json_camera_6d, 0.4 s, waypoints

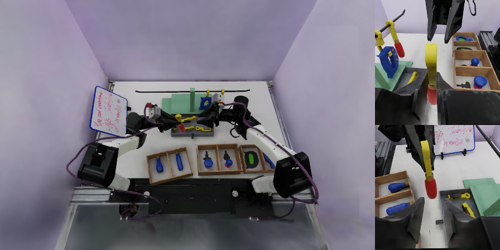R 57 -31 829, -99 -5 16, 13 -85 51, 30. L -44 -19 840, 98 -17 -4, 13 87 -47, 12. Camera 950, -1 -52 -86
{"right": {"position": [0.057, -0.031, 0.829], "rotation": [-0.113, -0.521, -0.846, 0.127, -0.852, 0.507], "gripper": 0.030}, "left": {"position": [-0.044, -0.019, 0.840], "rotation": [-0.120, -0.458, -0.881, 0.131, 0.872, -0.471], "gripper": 0.012}}

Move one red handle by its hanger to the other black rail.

{"right": {"position": [0.094, -0.052, 0.862], "rotation": [-0.081, -0.540, -0.838, 0.490, -0.753, 0.438], "gripper": 0.030}, "left": {"position": [-0.116, -0.041, 0.879], "rotation": [-0.015, -0.460, -0.888, 0.496, 0.767, -0.406], "gripper": 0.000}}
